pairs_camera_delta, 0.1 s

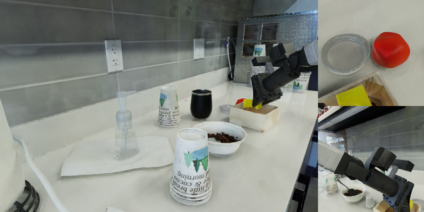R 386 -5 786, -16 33 93, 97 -10 21, 28. Camera 315, -3 -95 -31

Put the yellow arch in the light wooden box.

position x=+1 y=+27 z=+1 rotation rx=-2.3 ry=+0.1 rz=+0.0 grip=-21
